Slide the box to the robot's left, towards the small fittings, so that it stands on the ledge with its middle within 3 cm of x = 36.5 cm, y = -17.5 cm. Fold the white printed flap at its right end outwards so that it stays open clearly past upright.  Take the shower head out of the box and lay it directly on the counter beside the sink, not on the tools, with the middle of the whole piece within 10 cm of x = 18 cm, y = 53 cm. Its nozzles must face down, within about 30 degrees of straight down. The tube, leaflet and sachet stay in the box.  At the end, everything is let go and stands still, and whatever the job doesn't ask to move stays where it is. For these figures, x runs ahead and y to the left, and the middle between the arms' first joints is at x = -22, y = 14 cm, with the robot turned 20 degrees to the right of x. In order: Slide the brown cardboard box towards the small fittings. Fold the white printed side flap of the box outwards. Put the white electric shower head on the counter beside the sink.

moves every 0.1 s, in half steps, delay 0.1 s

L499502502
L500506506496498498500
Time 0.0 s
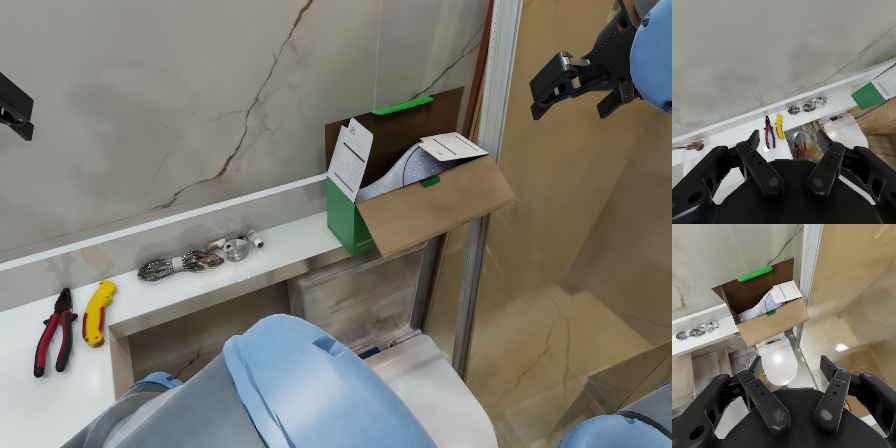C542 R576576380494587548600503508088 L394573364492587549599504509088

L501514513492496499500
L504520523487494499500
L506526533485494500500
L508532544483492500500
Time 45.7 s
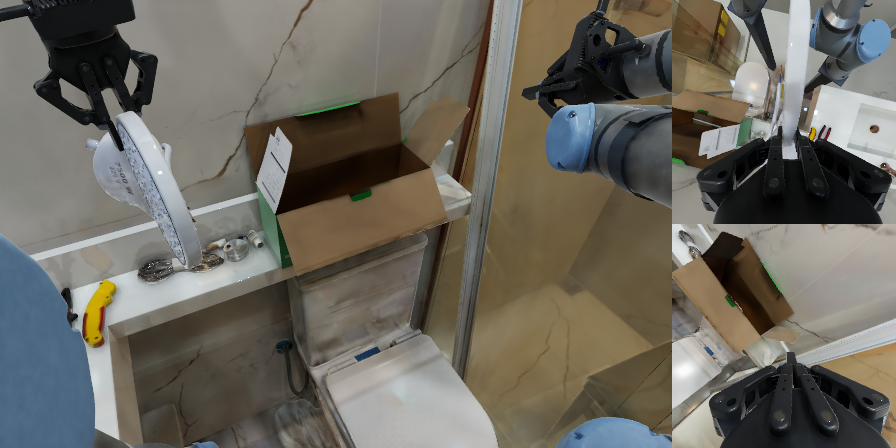C542 R580585418461554574530431566000 L434576364513599491422504438019

L497504490
L502504496
hold
hold
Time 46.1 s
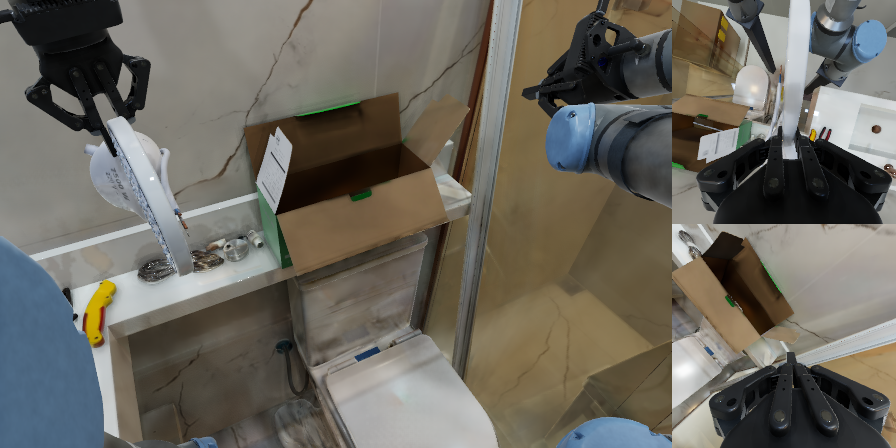C542 R580585418461554574530431566000 L433576362514598490420505440019

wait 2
L497504503
L487512506499500497490
L472524510496502494490
L455538514493502491490
L441552517492504488490
L429564516492504484490
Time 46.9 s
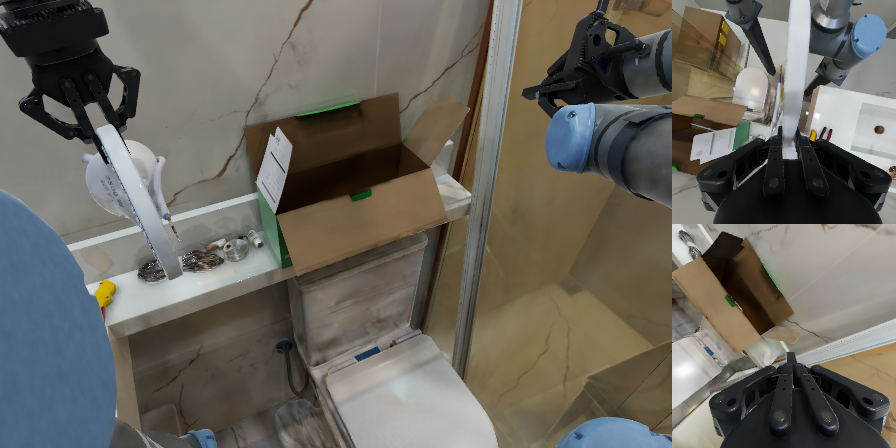C542 R580585418461554574530431566000 L427581364518598487420507440019

L416572516492504477490
L405580511492502473490
L395588503493502469490
L390594494496502466490
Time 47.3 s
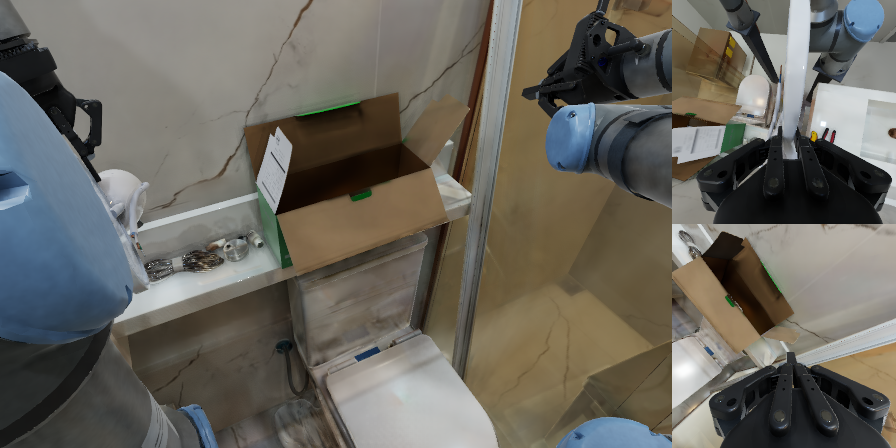C542 R580585418461554574530431566000 L412594366531593482420515442019

L386596484502502462490
L386598473508498460490
L386600462512496460490
L390600453517494457490
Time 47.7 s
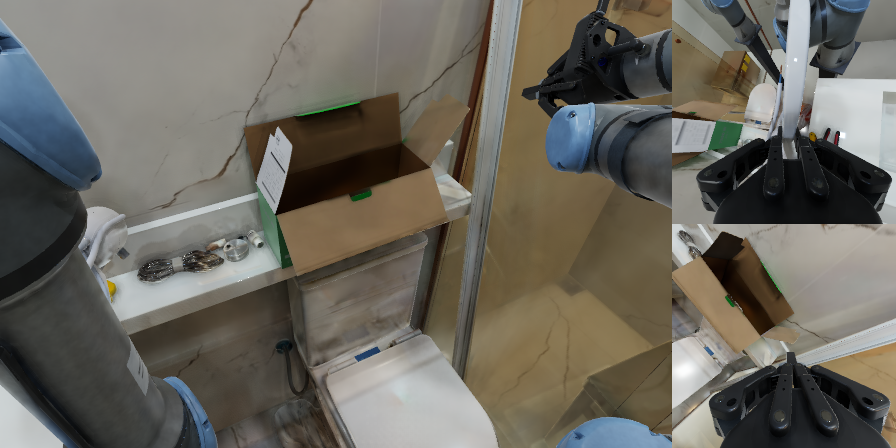C542 R580585418461554574530431566000 L391612363552584483426534442019

L394598442524492458490
L403594435529488460490
L413590428535484462490
L422584427538482466490
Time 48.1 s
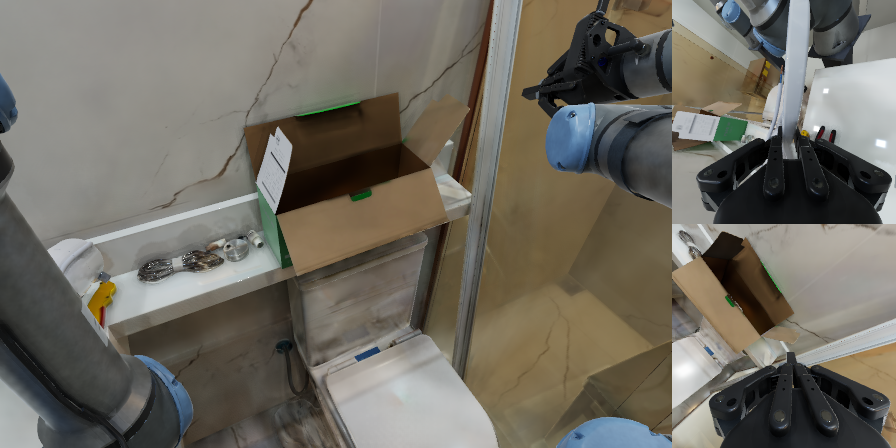C542 R580585418461554574530431566000 L373629352572569499441560446019

L429578424542480470490
L440570424543478474490
L450564426546476478490
L460558430544474483490
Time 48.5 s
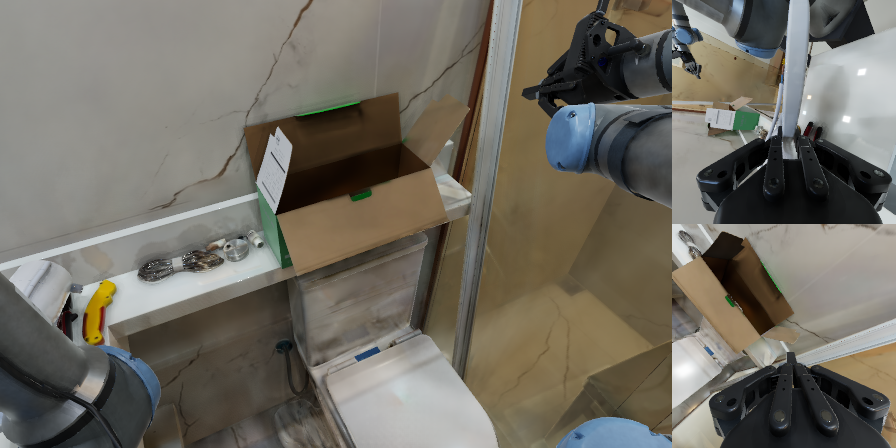C542 R580585418461554574530431566000 L360643339582552525460582459019

L468550435544474488490
L474542442540474492490
L478536448539476494490
L483530456534478496490
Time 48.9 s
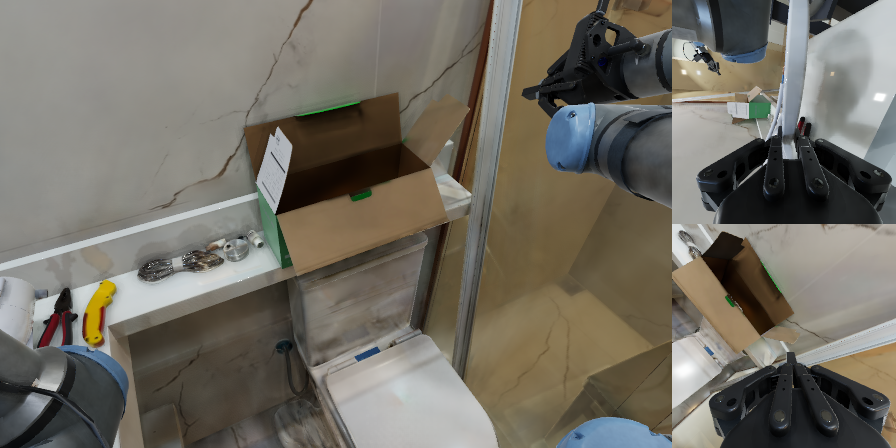C542 R580585418461554574530431566000 L354652327579536549471593477019

L487524462529480499490
L490518470522482498490
L494512478515486500490
L496508488509492499490
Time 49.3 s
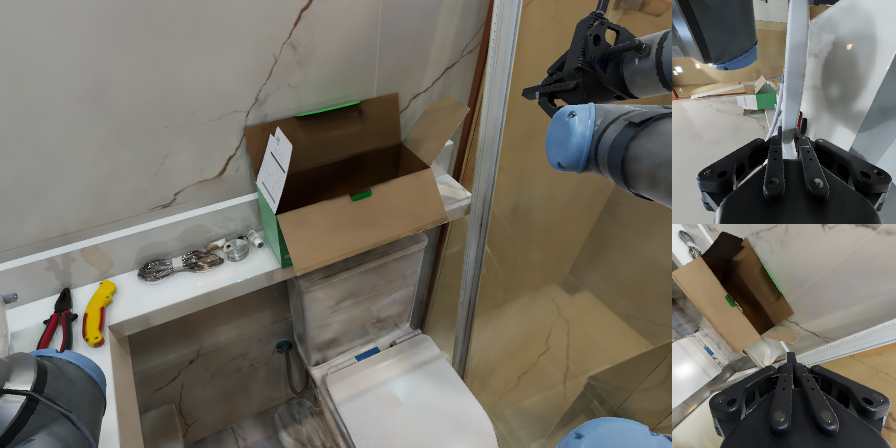C542 R580585418461554574530431566000 L351656320572526564474596490019

L500502496
hold
hold
hold
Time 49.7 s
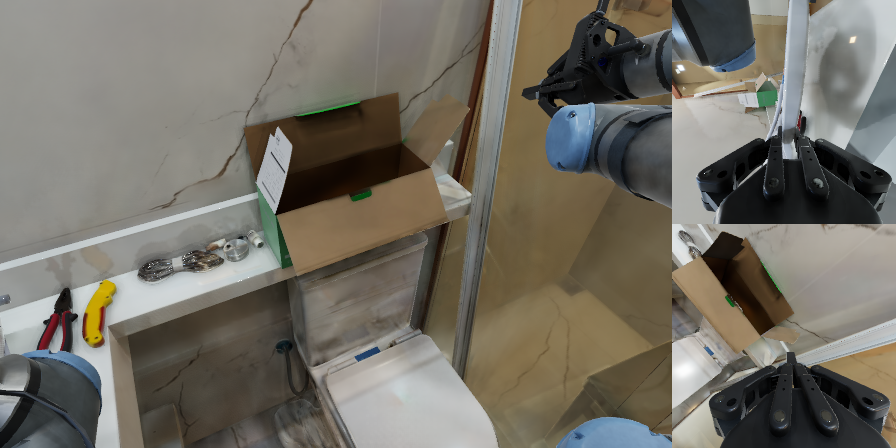C542 R580585418461554574530431566000 L351657319571525566474596492019

hold
R500500500498500499540 L500508500
R500500500498500499540 L500514500
R500498500498500499540 L500520500
R500498500500498500540 L500518500
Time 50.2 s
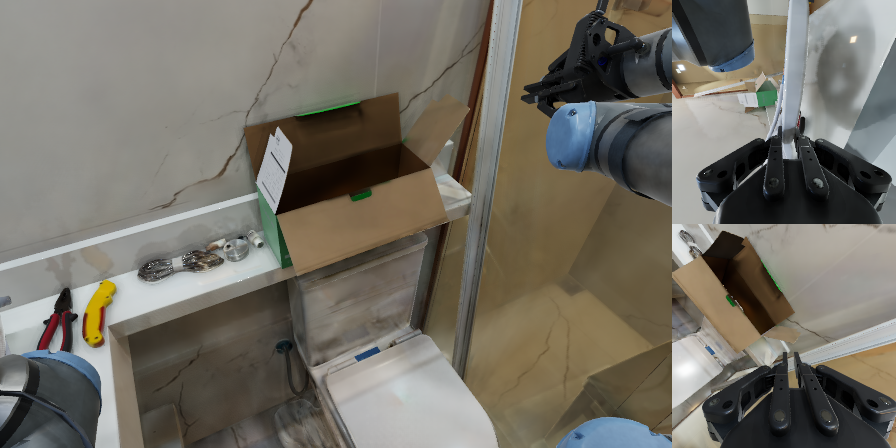C542 R580586418461555574530432567018 L351658319571524566475596492019

R500498500500498500540 L500518500
R500500500500500500540 L500514500
R500502500500500500540 L502514501
R500502500500500500528 L502512501
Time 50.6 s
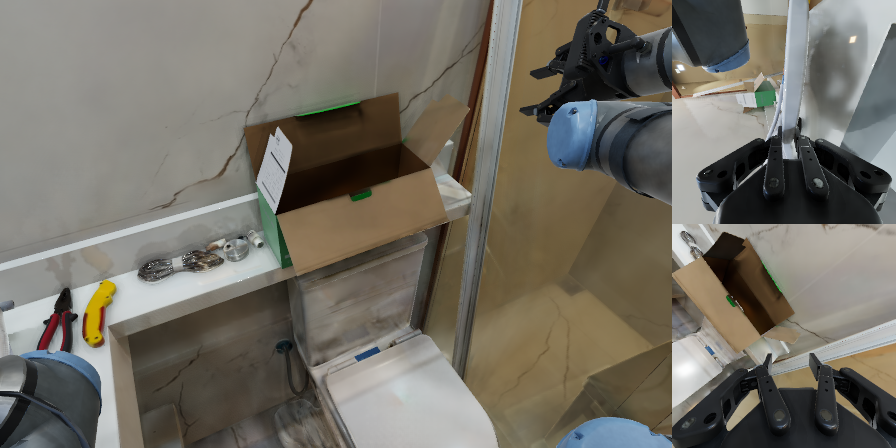C542 R580585418461555574529432567065 L351661319571524566475596492019

R500500500500500500516 L500512500
L500510500502500501490
L500508500
L500508500
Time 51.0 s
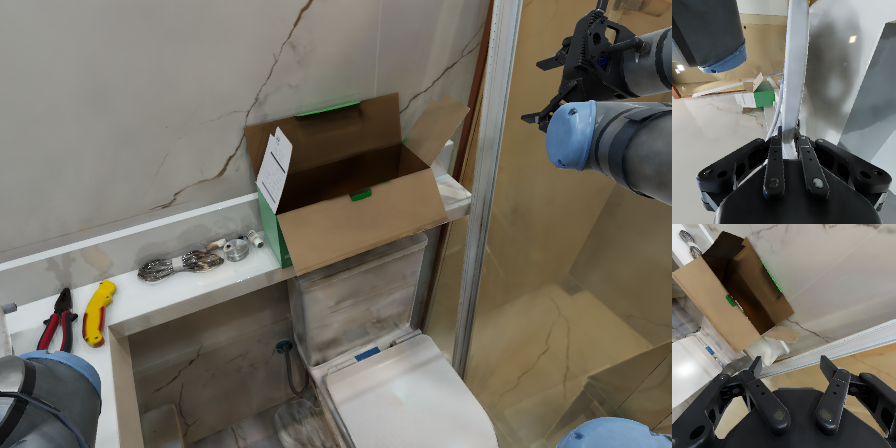C542 R580585419461555574530432567088 L351663319571524567474596493019

L500508500
L500508500
L500506500
L500506500
